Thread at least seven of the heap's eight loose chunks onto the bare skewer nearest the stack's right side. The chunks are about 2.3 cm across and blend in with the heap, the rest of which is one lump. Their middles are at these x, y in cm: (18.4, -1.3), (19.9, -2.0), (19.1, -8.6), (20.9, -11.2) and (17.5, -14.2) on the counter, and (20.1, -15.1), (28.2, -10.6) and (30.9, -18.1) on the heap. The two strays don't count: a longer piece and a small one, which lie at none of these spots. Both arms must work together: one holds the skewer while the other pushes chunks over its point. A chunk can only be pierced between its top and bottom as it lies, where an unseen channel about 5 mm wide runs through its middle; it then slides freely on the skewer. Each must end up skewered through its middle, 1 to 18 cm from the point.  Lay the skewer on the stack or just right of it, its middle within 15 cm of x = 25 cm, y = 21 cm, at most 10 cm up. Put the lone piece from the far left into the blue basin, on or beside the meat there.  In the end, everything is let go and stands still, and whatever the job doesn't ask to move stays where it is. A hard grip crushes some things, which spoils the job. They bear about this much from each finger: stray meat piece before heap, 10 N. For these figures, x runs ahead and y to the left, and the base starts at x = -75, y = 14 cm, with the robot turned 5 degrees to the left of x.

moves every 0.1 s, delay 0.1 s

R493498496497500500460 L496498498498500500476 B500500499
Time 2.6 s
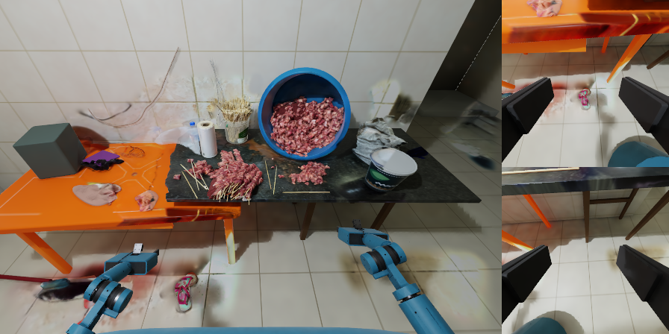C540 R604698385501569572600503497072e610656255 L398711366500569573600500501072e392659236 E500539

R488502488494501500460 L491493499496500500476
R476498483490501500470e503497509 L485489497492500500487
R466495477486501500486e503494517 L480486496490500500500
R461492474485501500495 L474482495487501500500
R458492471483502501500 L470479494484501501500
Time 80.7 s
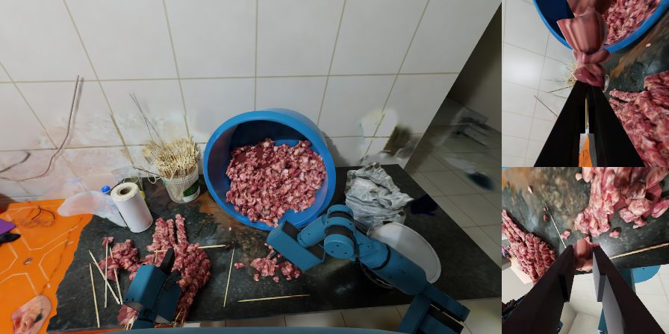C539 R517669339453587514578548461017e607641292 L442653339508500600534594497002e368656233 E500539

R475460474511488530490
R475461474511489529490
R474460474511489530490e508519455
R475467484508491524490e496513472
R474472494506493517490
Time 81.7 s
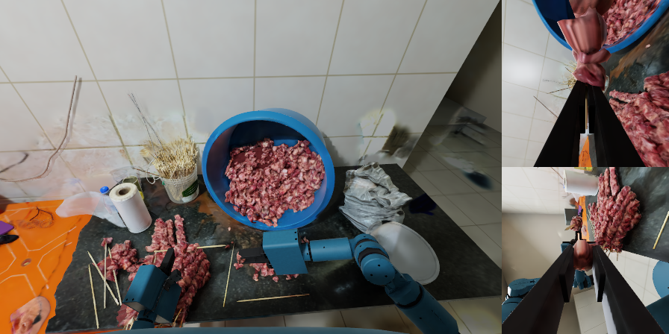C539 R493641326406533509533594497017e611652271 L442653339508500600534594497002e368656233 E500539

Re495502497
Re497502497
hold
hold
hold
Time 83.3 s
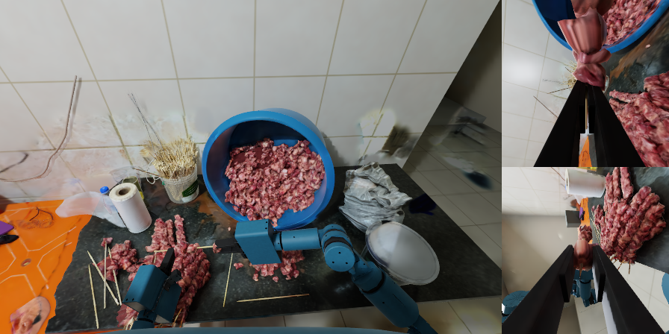C539 R476641333406533510533594497017e596650278 L442653339508500600534594497002e368656233 E500539

R497500500
hold
hold
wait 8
R500500500500501500514
R500500500500501500509
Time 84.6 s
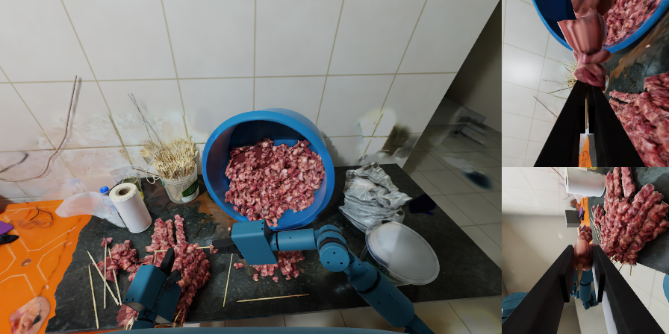C539 R475641333406533511533594497019e594650278 L442653339508500600534594497002e368656233 E500539

hold
hold
hold
hold
hold
R508498499
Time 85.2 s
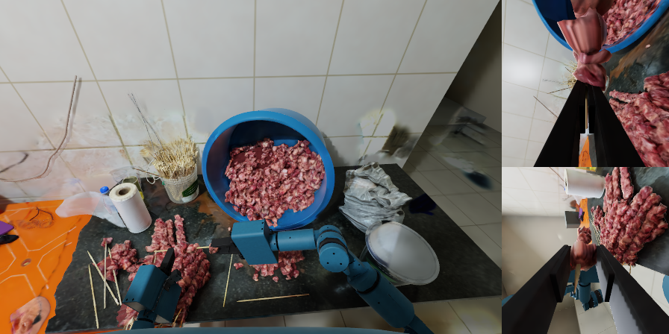C539 R475642333406533511533594497025e595650278 L442653339508500600534594497002e368656233 E500539

R516495498
R530490498
R541487496500500499500
R538508504498502486500
R532528511496503473500
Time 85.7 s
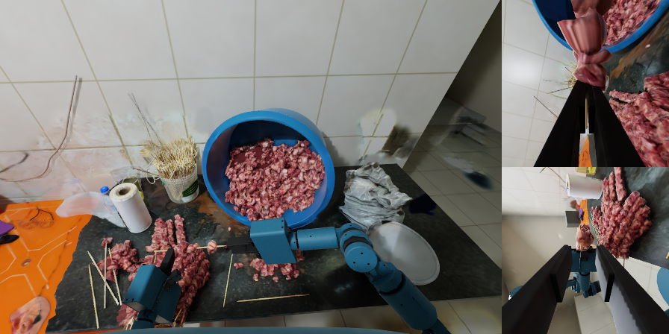C539 R488639332408538511537593495025e602649279 L442653339508500600534594497002e368656233 E500539

R523534515496502470500
R517537515495502469500
R514537515495503469500
R513536515496502469500e467471535
R513537515496502469500
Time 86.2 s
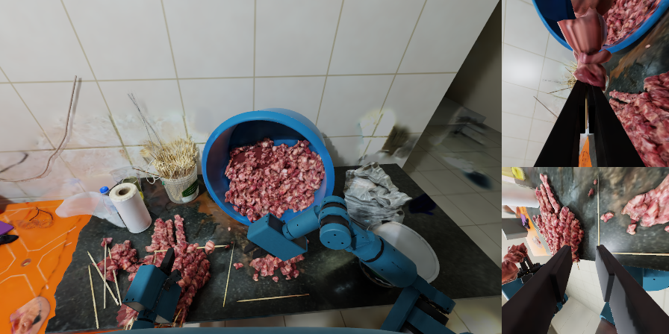C539 R500660339445583508581556484025e597636299 L442653339508500600534594497002e368656233 E500539

R513537515495503469500
R513538514495502470500
R514541513495502472500
R507538508497501482500
R502537503499501492500
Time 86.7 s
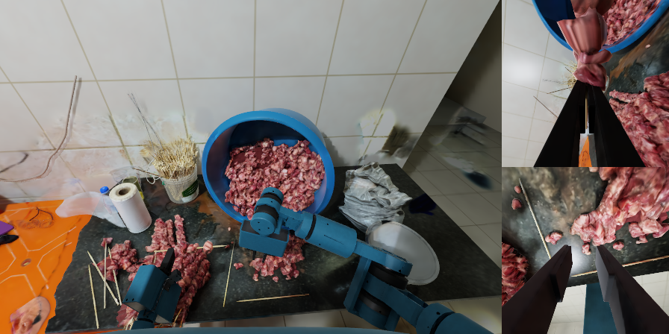C539 R507682346495600501597505477025e576622309 L442653339508500600534594497002e368656233 E500539

R500528501
R500520499e501500500
R500509499e503498503
R503502501
hold
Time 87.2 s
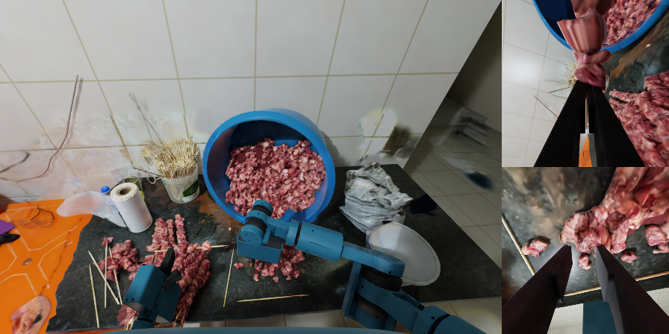C539 R507693346500600500597500477025e573622308 L442653339508500600534594497002e368656233 E500539

hold
hold
hold
hold
hold
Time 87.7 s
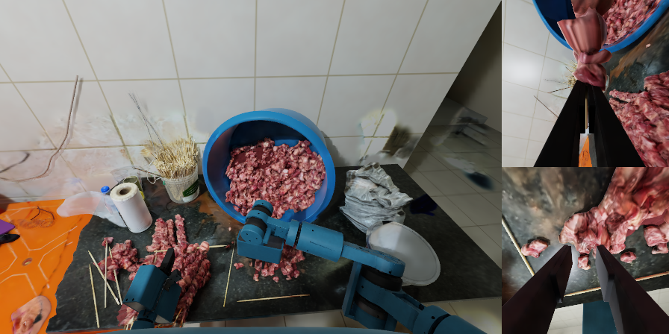C539 R507693346500600500597500477025e573622308 L442653339508500600534594497002e368656233 E500539

hold
hold
hold
hold
hold
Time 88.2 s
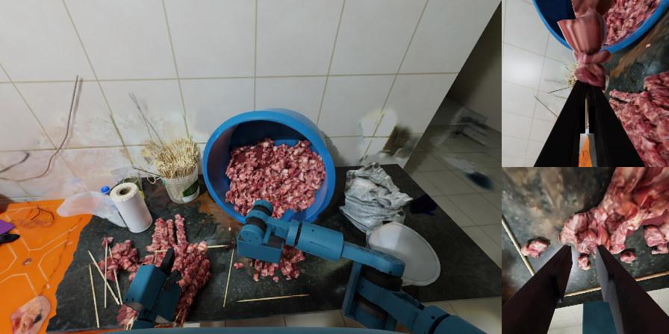C539 R507693346500600500597500477025e573622308 L442653339508500600534594497002e368656233 E500539

hold
R501506502
R501512503
R501514501
R501514500
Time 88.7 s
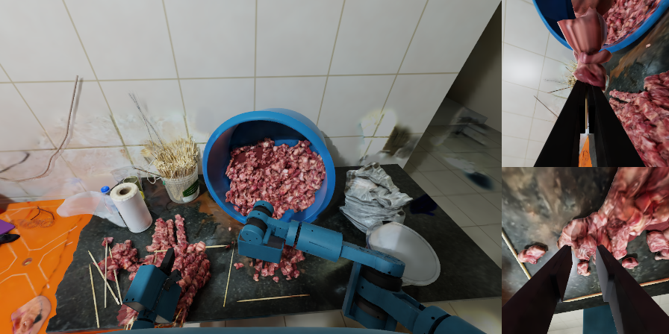C539 R508696347500600501597500476025e573622308 L442653339508500600534594497002e368656233 E500539

R501511499
R500508499e503497503
R500505500500500500483e503496504
R501501501501500500483
R500502498500500500493
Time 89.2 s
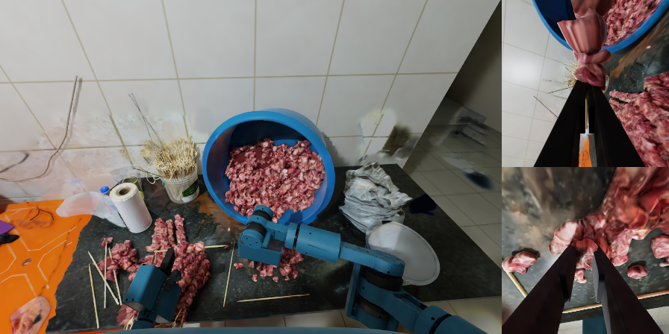C539 R508700348500600501597500477016e573622308 L442653339508500600534594497002e368656233 E500539

R501500499499500500493
R500500499500500500493
R500491499
R500482499
R498467496500500505490
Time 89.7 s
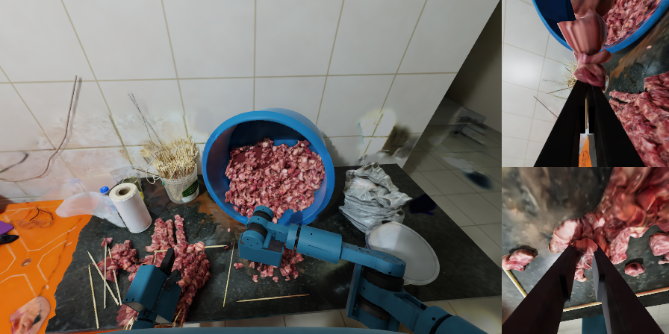C539 R508698347500600501597500477016e575623308 L442653339508500600534594497002e368656233 E500539

R497454493502499510490
R495453487504498521490
R491456479506497531490
R495459476506497533490
R494458474505497532490
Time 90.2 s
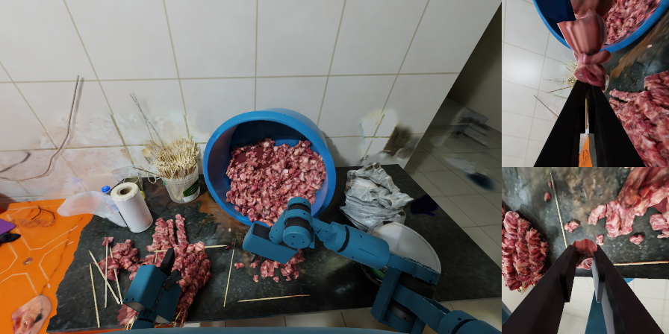C539 R504674340463593507591537482016e596630305 L442653339508500600534594497002e368656233 E500539

R496459475505498532490
R495459475506497533490
R496462474505497531490
R495461474505498532490e521528438
R490468485503498524490e504520457
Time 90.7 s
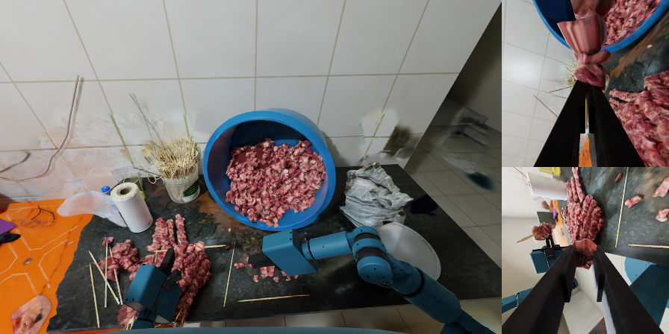C539 R500650327415552512552585494016e618645282 L442653339508500600534594497002e368656233 E500539

R485474496501499517490
R484484503501500509490
R487497505
R489500504
R490502501
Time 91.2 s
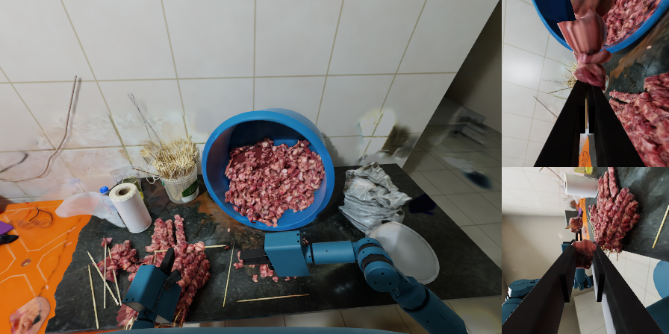C539 R494641325406533511533594497016e616651272 L442653339508500600534594497002e368656233 E500539

R494502500
R498500500
hold
hold
R497495505
R493490511501502500490
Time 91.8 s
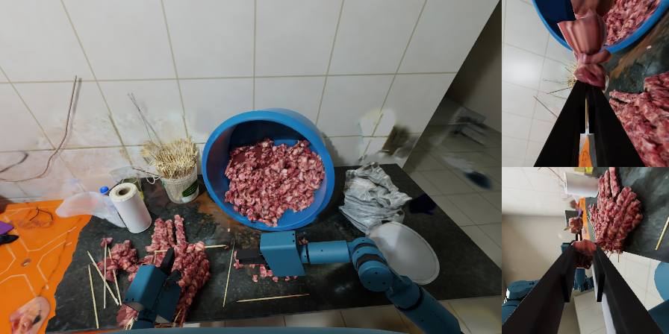C539 R492641326406533512533595497016e613651273 L442653339508500600534594497002e368656233 E500539

R490488513
R487488513501502500490
R485495509
R484502503
R480507502
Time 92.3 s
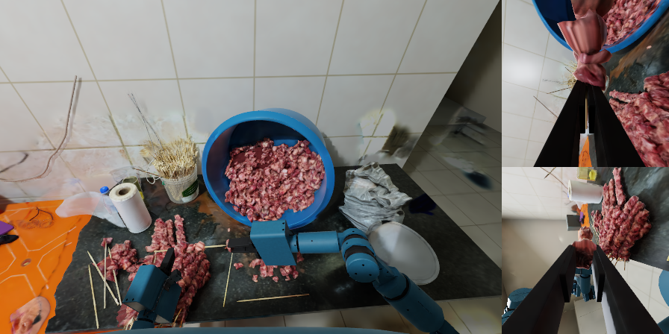C539 R486637332407533515533594497016e607650278 L442653339508500600534594497002e368656233 E500539

R476508502
R479506501
R483505501
R491503500
R497500499
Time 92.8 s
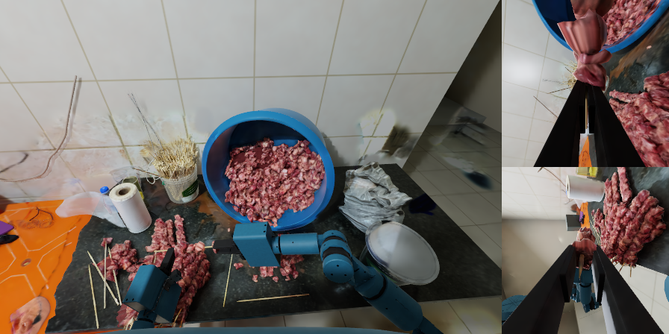C539 R476640333407533515533594497016e599650278 L442653339508500600534594497002e368656233 E500539

hold
hold
hold
R500500500500500500514
R500500500500500500514
R500500500500500500508
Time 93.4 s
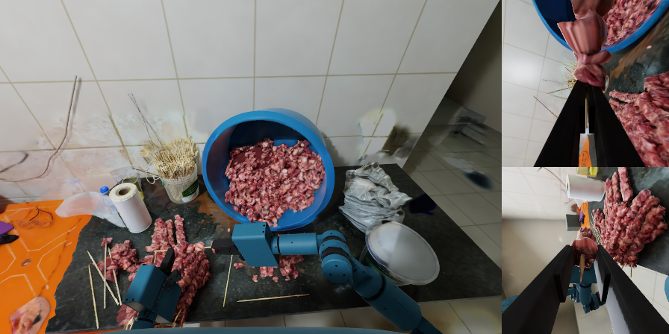C539 R475640333407533515533594497025e599650278 L442653339508500600534594497002e368656233 E500539

hold
hold
hold
hold
hold
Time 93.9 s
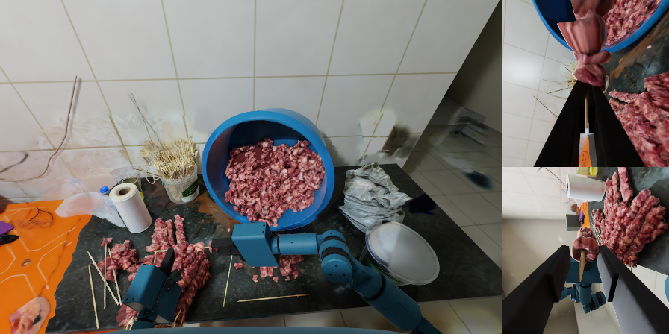C539 R475640333407533515533594497029e599650278 L442653339508500600534594497002e369656232 E500539

R509497499
R518494499
R533489498 L503503500497497497499e524506475
R543485496 L506506499493494493499e542509463
R547484497 L510511497486488488499
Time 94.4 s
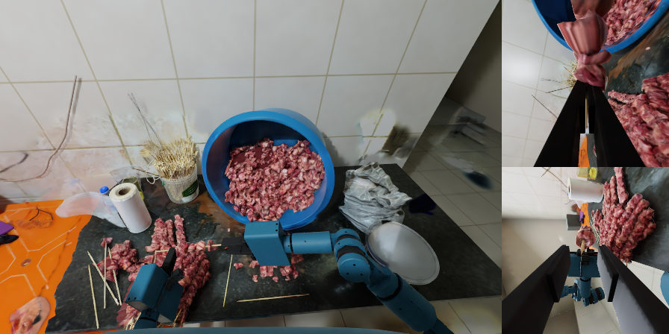C539 R485637331407533515533594497029e606649278 L444653339505503600537593495002e376657227 E500539

R546484497 L514514498481485484499
R534489498 L519515497479484481499e599499470
R521494499e509500495 L520515497478483481499e602490479
R510497499e500502496 L519518496477481479499
R502498500 L521515497478481480499
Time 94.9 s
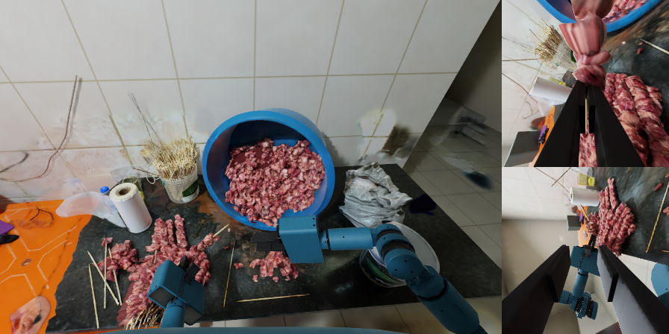C539 R503631330407533515533594497029e619648276 L452662337484542590567571479002e418658217 E500539

L522515497477482480499
L521515498478482480499e512506584
L523511502480484481499e499503593
L521509503480484482499
L520513502479483482499
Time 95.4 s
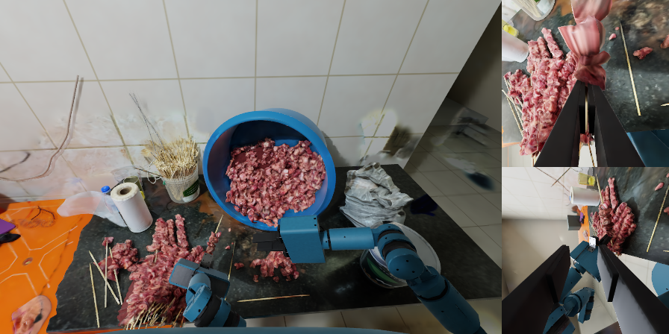C539 R503631330407533515533594497029e619648276 L463673333482582554594531484002e438655245 E500539

Re494502498 L520516502478483482499e494487562
Re493503498 L516528500476485485499e491489548
L513537502476487487499
L506538501482493493499
L501535502488498498499e485498518
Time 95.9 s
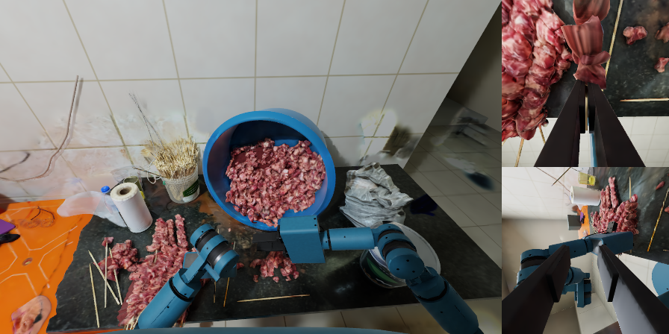C538 R503631330407533515533594497029e618649275 L472688332499599511600501506002e436650271 E500539

L500525500492500500499e480499518
L497515501496500501499
L499511501498500500499
L500510500498500499499e484499512
Re494502498 L499505500e485499512
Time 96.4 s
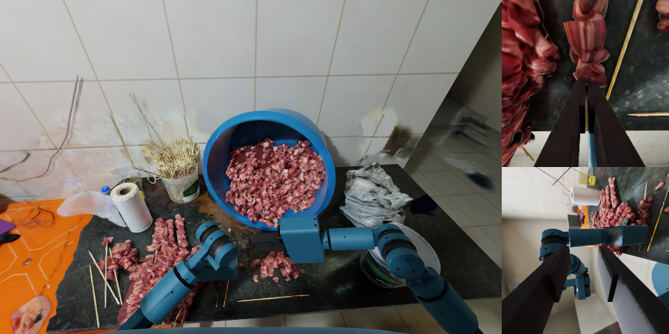C538 R503631330407533515533594497029e618649275 L473699332501600499600500507002e431649276 E500539

Re494502498 L496501502
hold
hold
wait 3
L500500501500500500517
L500500500500500500517
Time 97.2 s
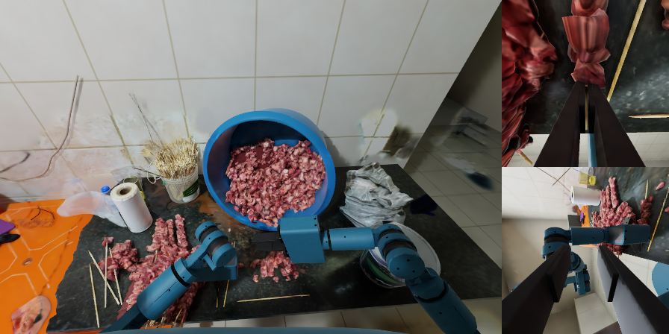C538 R503630330407533515533594497029e616650274 L473700332501600499600499506005e428649279 E500539

L500500500500500501509
hold
hold
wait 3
L500492499
L500485498
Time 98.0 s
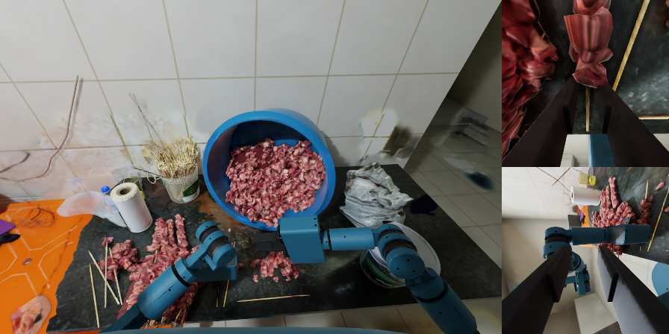C538 R503630330407533515533594497029e616650274 L472700332500600498600500506018e427649279 E500539

L501473499505500500500e490498509
L501463500510500500500e487500509
L499465502520501501500
L501468503528501502500
L500474500525501502500
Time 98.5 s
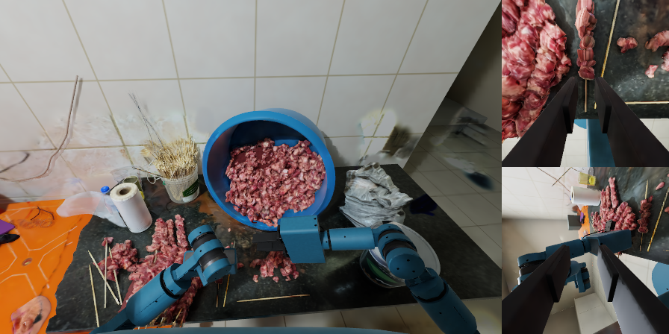C538 R503630330407533515533594497029e616650274 L473683333499597522600500507018e424650279 E500539

L500478500521501502500
L500485500515500501500e509511468
L502492498509500500500e513509466
L501497498504500500500
hold
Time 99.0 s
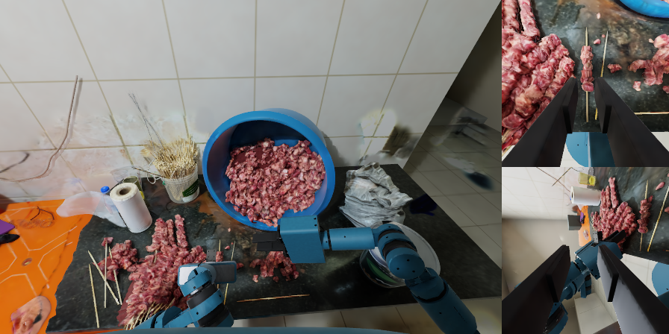C538 R503630330407533515533594497029e616650274 L472675334496586550600501507018e424655268 E500539

hold
hold
hold
hold
hold
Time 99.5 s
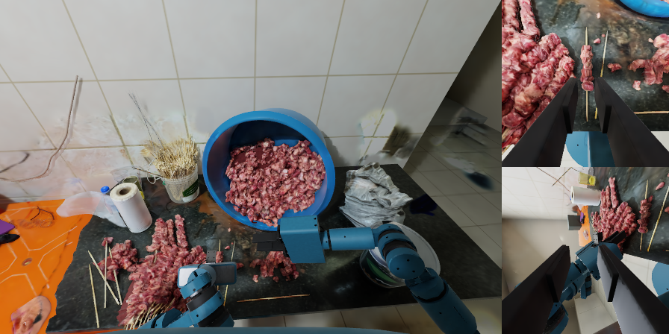C538 R503630330407533515533594497029e616650274 L472675334496586550600500507018e424655266 E500539

hold
hold
hold
hold
hold
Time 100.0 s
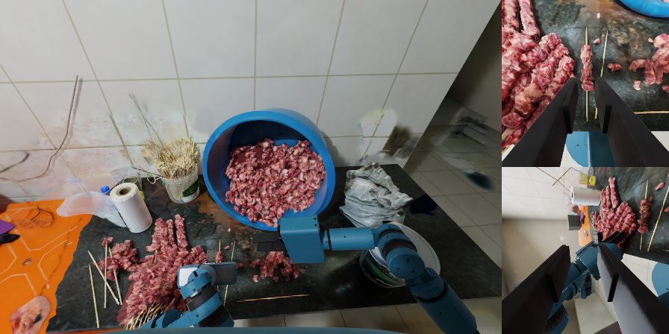C538 R503630330407533515533594497029e616650274 L472675334496586550600500507018e424655266 E500539

hold
hold
hold
hold
hold
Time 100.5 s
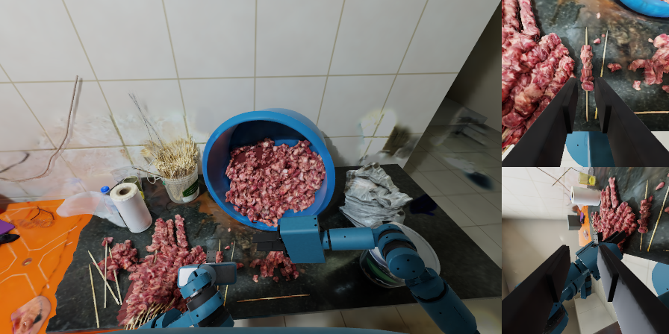C538 R503630330407533515533594497029e616650274 L472675334496586550600500507018e424655266 E500539

done
